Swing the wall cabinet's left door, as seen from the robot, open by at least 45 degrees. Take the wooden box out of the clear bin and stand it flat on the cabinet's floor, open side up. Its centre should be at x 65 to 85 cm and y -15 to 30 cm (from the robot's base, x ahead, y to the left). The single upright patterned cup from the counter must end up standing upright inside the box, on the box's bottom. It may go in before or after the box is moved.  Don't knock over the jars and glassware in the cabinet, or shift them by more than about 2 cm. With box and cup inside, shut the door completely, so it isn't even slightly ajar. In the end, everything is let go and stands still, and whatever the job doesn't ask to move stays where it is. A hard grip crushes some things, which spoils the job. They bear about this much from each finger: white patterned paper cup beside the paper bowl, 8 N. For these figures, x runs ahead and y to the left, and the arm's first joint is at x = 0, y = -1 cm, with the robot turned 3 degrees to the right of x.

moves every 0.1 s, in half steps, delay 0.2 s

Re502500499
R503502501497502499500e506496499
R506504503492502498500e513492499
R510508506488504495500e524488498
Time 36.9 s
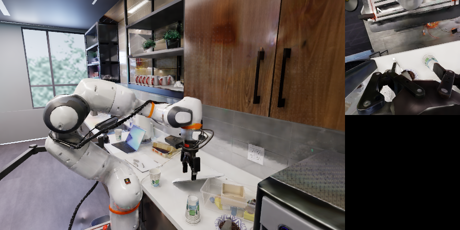C512 R517614450496599486465511593085e413530405

R515510510482506492500e536482498
R520510519477506488500e546478499
R526510526473506485500e557474503
R530510533471506482500e567470508
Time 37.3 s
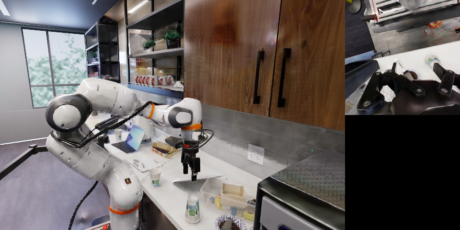C512 R518615450497598480468518593085e416528404

R537510541471506477500e574468513
R540512551471504473500e581466521
R542512561471504468500e585468528
R541514573473502465500e587468536
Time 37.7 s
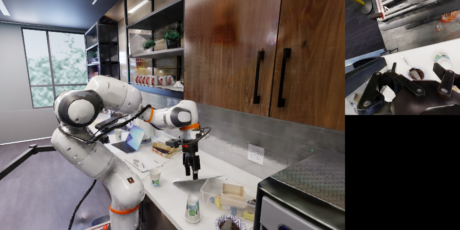C512 R521617454506594466474534590085e424525405

R539514586476498461500e587470545
R537516598480496456500e586474555
R532518613484492452500e584478563
R523520627489490449500e579482570
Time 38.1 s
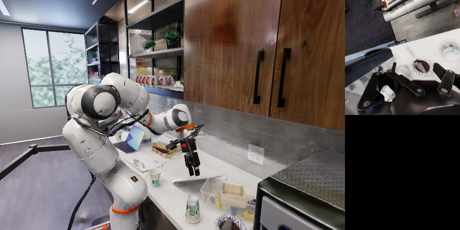C512 R526620464524586454482550585085e435521410

R513524642496486447500e574486578
R501526653503482448500e569492585
R489530663508478449500e561496592
R475536671516476452500e551502595
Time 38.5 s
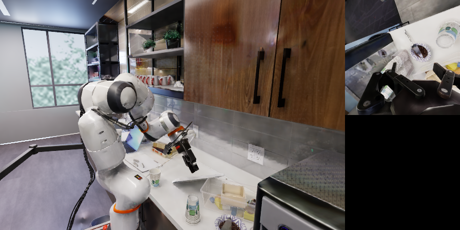C512 R528623483549574454491557582085e445519419

R457540676523472455500e542508598
R439546677527470459500e532512601
R420550676530466464500e522516600
R404554671535464469500e513520601
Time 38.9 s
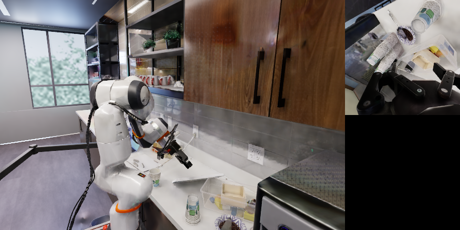C512 R522629508571563469492551586085e452519432

R388558664536464475500e504524597
R377560652538464481500e496528594
R367562642539464487500e487530590
R361564629539464492500e480532583
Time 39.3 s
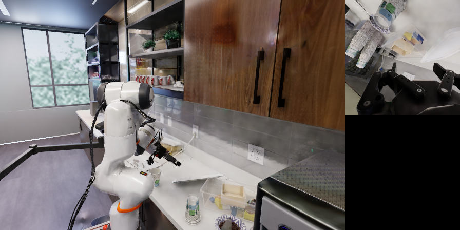C512 R506638532583555495481537591085e453522446

R361564613537464497500e476532576
R363562596535466501500e474532568
R367558582530470504500e472532560
R374554569529472507500e470530553
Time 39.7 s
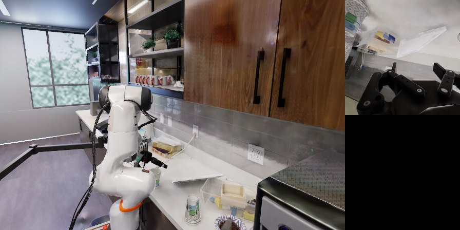C512 R484649549583551522464520591085e450526458

R381548558525474507500e473528545
R393542547523478508500e475524537
R411534537518482508500e477520529
R431524528514486508500e482516521
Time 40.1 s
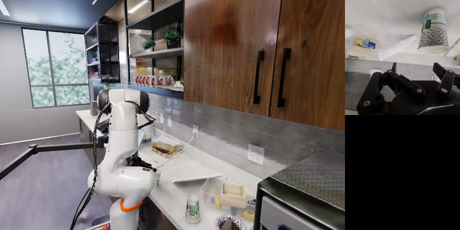C512 R465657557577550539452508587085e446531465

R454514521510488506500e488510511
R474504515508492502500e494504506
R485498511505496502500
R492496509
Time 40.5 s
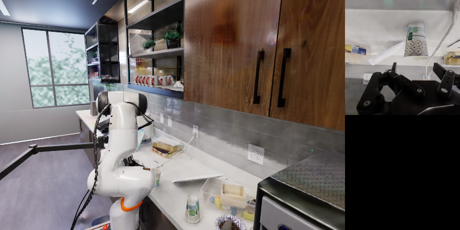C512 R457661560574551545447502585085e444533468

R491496508
R492496507
R492498507
R494498506
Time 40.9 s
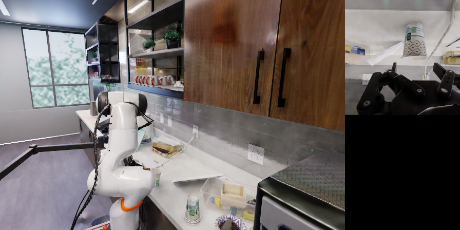C512 R457661560573551545447502585085e444533468

R495498503
R497500502
hold
hold
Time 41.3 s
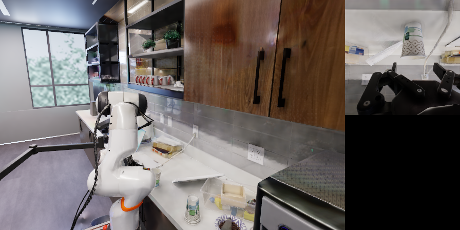C512 R456661561573550546446501584085e444533468

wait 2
R504508502
R506516506
R514544513
R524568518
R528574521
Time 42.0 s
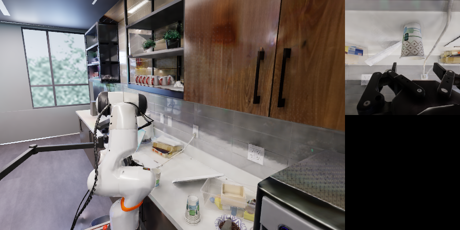C512 R456662561572550547445500584085e444534470

R535586526500502500500
R537588532
R531568526
R533546525
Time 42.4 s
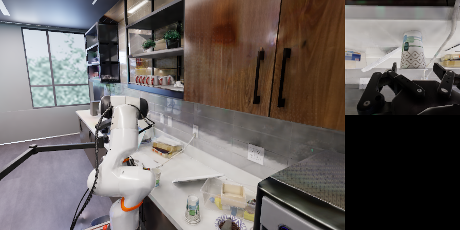C512 R460673564572550548445500583085e444540477

R532526523
R536508523
R539500524
R540498521
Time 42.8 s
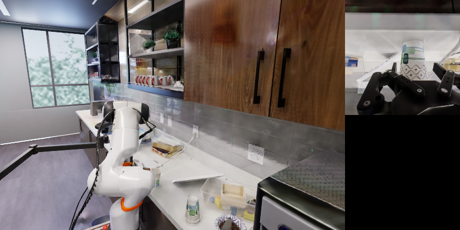C512 R463680568573549548445500584085e445546483

R538498518
R533496514e529502502
R526494510e528500500
R523490508
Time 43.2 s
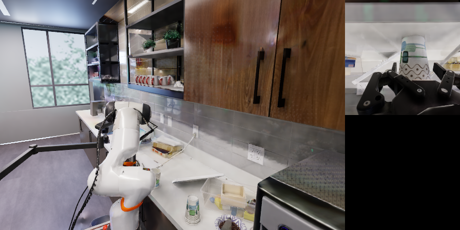C512 R468679571573549548446499584085e447546483

R517486506
R514478504
R510470501495498498500
R509456500494498497500
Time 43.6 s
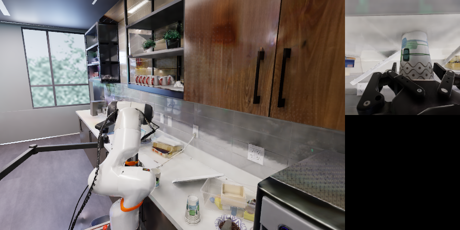C512 R470679572573549548446497584085e449546483

R508444498495498498500
R509440495495498498500
R510442490493500499500
R511456482493500499500
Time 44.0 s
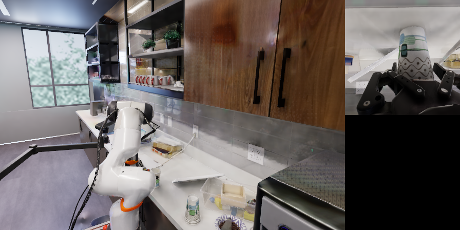C512 R469675574572548549445497584085e449545482

R511470475493502499500
R511480471490502499500
R511484471490502499500
R512484473490502499500
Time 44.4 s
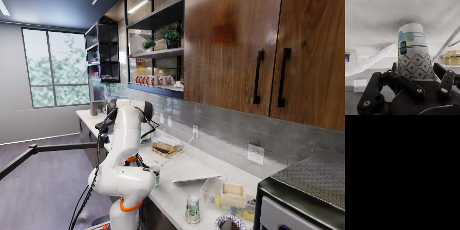C512 R469672575572548550444497583085e449543480

R513482474493502499500
R511482478493504499500
R506484483
R501490490
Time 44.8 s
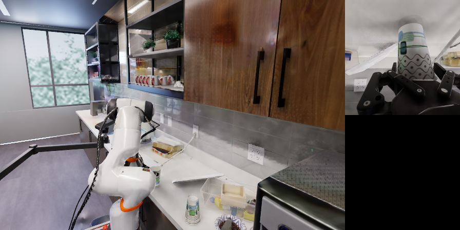C512 R471671573572549548445499583085e450542479

R498498497
hold
R501506502
R500506504
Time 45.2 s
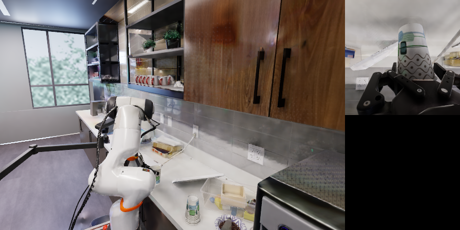C512 R471669571573550547445501584085e450540477

R500506504
R500506504
R500506504
R500506504
R500506504
R500506504
R500506504
R501504506
R501502506
R501500506
hold
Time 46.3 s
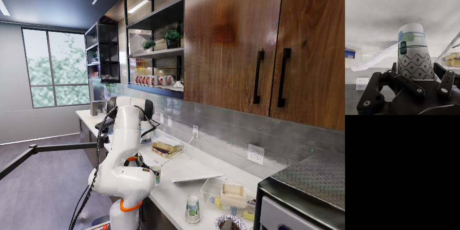C512 R471669571573550547445501584085e450540478

hold
hold
hold
hold
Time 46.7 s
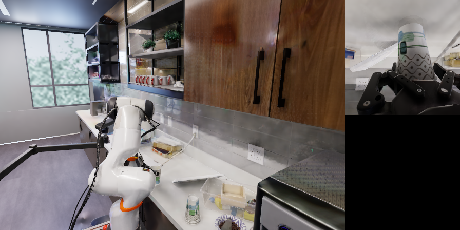C512 R471670572573550547446501584085e450540478

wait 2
R502492496
R505484497
R512464493500502500500
R519444489
R531410482500504500500
R538386474500504500500
R546372463499506503500
R551368453499506503500
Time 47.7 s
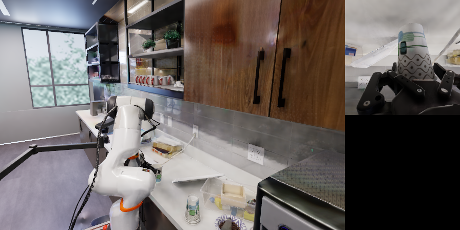C512 R475662573575549545449500586085e451537474

R558380444499506503500
R562396440498508501500
R569422436498510501500
R574444435497510502500
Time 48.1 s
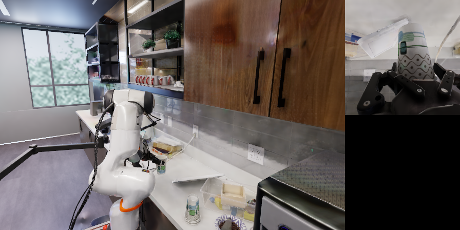C512 R484645569577549541453499588085e453529463

R573458438498510504500
R576468439498510504500
R577470441498512504500
R575472442498512504500
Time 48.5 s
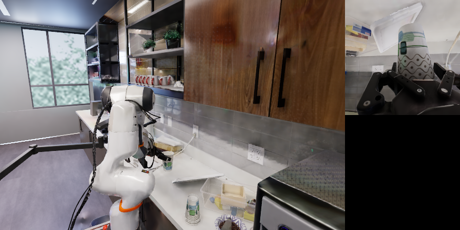C512 R496638563579550535460499592085e454525454

R575474442498512504500
R575476442499512503500
R573478443499512503500
R575482442499510503500
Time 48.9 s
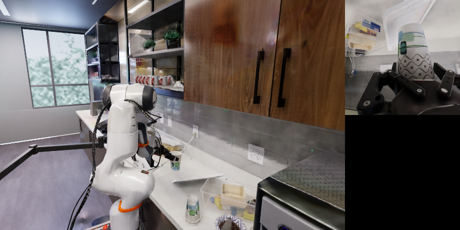C512 R509636557582551528468500595085e456524451

R575486442498510504500
R574488444498510504500
R574490444499510503500
R575490446498510501500
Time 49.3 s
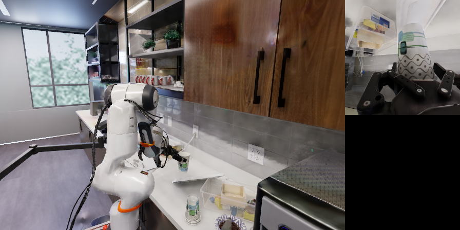C512 R522635550583552521476500597085e458523449

R574490449498510501500
R575490451498510501500
R577492454501510502500
R578492458501508502500
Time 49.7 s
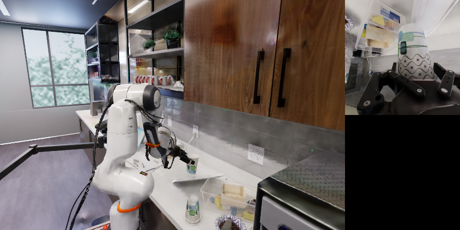C512 R535636542584552513485500599085e461523448

R582494463500508500500
R584496466500508500500
R584500471500508500500
R585506472500506500500
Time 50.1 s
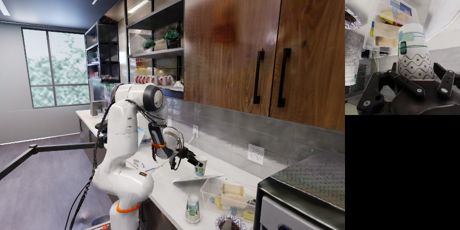C512 R547635534584553505494499600085e464523447

R588510473497506499500
R589512475497508499500
R592514476497508499500
R587512479498506501500
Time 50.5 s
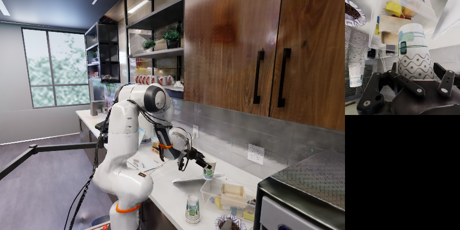C512 R560636527584554499502499600085e467524448

R577512482498504501500
R564510487498504501500
R551508492
R541506495499500498500
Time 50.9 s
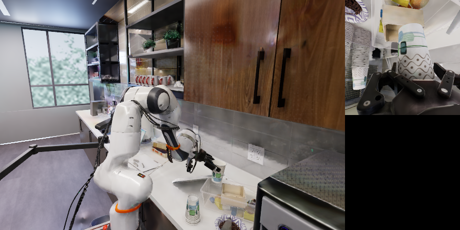C512 R572638522584555493509499600085e471526451

R533504497497500499500
R530504499
R523502501
R522504502498498501500
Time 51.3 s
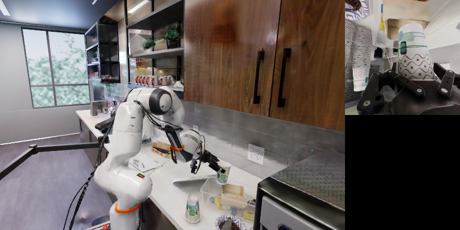C512 R577638520584554491512499599085e473527452

R521504500
R522504499
R522504499498498501500
R517502502
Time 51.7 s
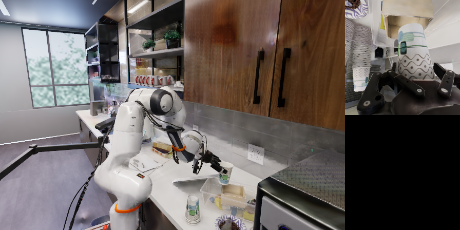C512 R579639519583554490513499599085e474528453

R512502505
R507502508
R506502506
R506502506
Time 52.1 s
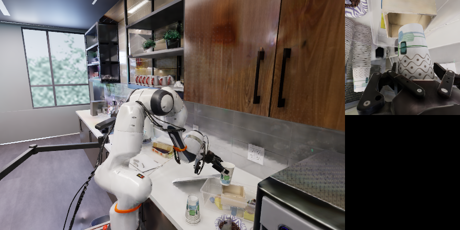C512 R581639519584554489514499599085e475528453

R505502504
R504502502
hold
hold
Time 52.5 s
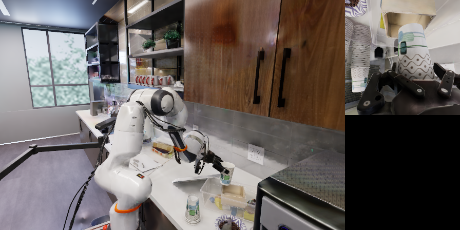C512 R581639519583554490512500599085e475528453

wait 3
R509500500
R517500497
R544506493
R569512488
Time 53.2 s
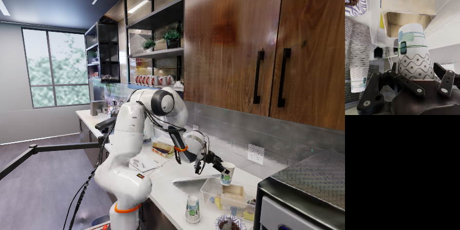C512 R582639519583554490512500599085e476529454

R572514489
R562540492
R549564498
R530564504
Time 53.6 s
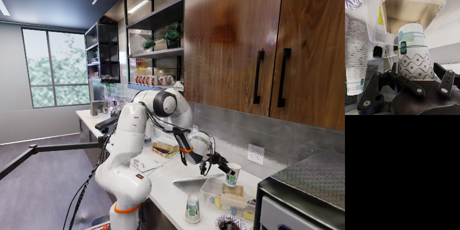C512 R592641517583554490512500599085e480531456

R517578506
R509584508506502499500
R505574509506504499500
R504560507506504499500
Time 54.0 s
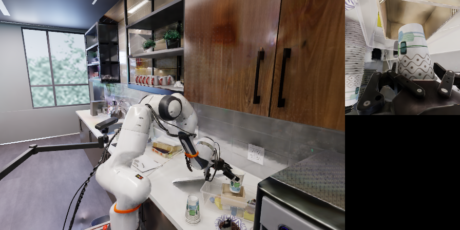C512 R595652516583555490510503599085e485536461

R504546507506502499500
R502532508507502496500
R501526506507502496500
R498522505508504498500
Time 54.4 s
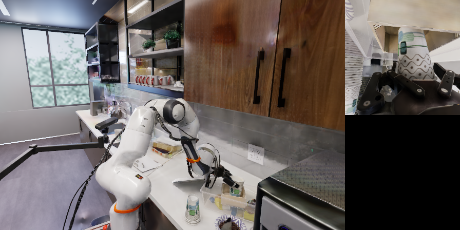C512 R596661516583555490510503599085e488541465

R496520505506504499500
R496518505505504497500
R494516506505502497500
R492512507505502497500
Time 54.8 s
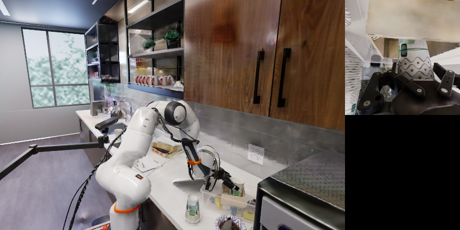C512 R596664516583555490511503599085e489543466

R491506508505502497500
R482502508507504496500
R474498510507504496500
R460496511507504496500
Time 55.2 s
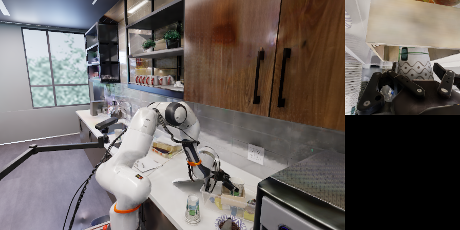C512 R595666516583555490511503599085e489544467

R449492508505504497500
R435474502504504495500
R423456498504506495500
R405418494505506497500
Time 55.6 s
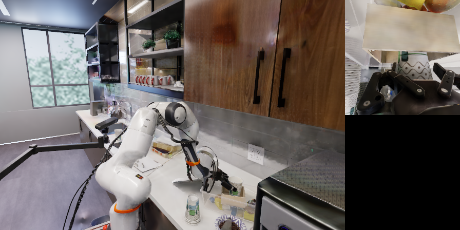C512 R592667519583555491509502600085e488543467

R389388491505508497500
R383364479504508500500
R405390471500508500500
R408388460499508503500
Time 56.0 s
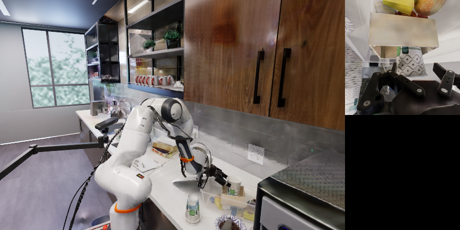C512 R582656523584554492509500600085e482537463

R417386439499508503491
R420376428498510505491
R421362414498510505484
R435394426500508504492
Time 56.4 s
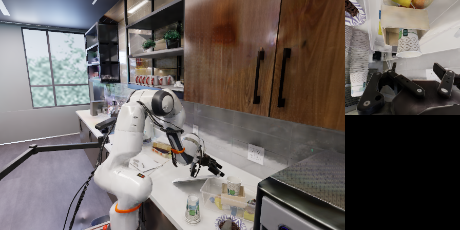C512 R574640521583555492510499599077e472527452

R433392423500508504493
R432392417501510506491
R431380410499510507492
R427368408499510507485
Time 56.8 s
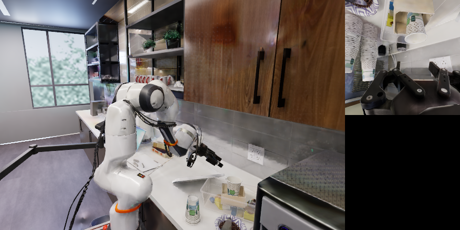C512 R569623513582556490513499599069e463521436

R424362405501508506492
R425362404501506506487
R427366403502502508493
R441372404501494506492
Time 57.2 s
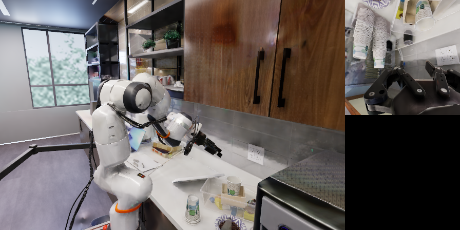C512 R564602503581557487516500599054e453519418

R457376407501486506500
R473382407501478506500
R485384408502472508500
R489386415504466507500
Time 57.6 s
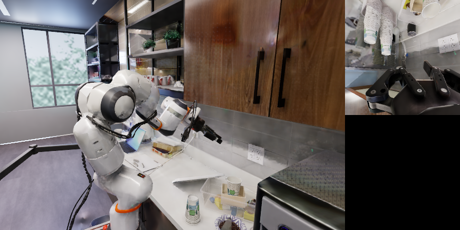C512 R561580491582557491510501599046e444522399

R490388421506464506500
R489388428506462506500
R492384433506462506500
R495380438506460506500
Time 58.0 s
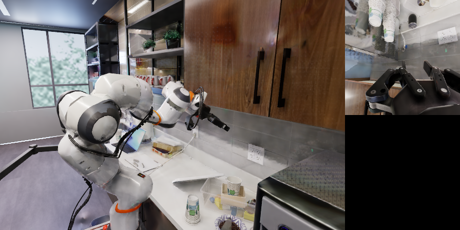C512 R565560477582557503494502600046e438530382

R500378443506460506500
R502378446506458506500
R502380446504460507500
R502382446504460507500
